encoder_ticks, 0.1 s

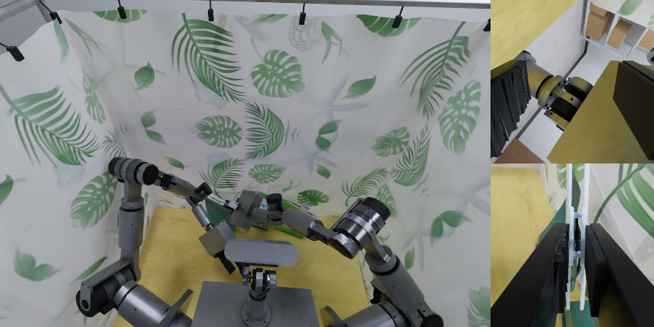R joints 77 110 97 82 -66 -15 46, 394 124 262, 49 64 -60, 87 -35 34, 11. L joints -82 74 85 -114 131 72 36, 154 70 241, -65 -63 -41, 2 -56 83, 58. Camera -109 22 1135, 65 4 -76, 7 -100 1
2927,3297,3157,2977,1295,1880,2571,11,1113,2892,3018,751,3536,2862,2460,58

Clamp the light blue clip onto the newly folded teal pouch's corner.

2915,3276,3169,2989,1369,1878,2462,5,1113,2892,3018,751,3536,2862,2460,58
